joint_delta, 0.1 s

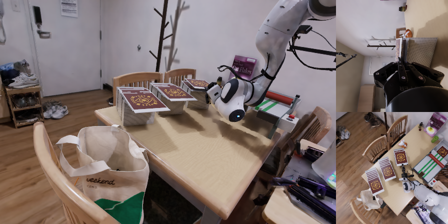R joints 10 35 -2 -131 -135 102 82, 647 -89 154, 82 -58 0, 0 0 -100, 4. Camera 152 821 439, 58 -70 -42, -71 -68 15

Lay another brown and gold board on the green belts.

R503503499503500499501496
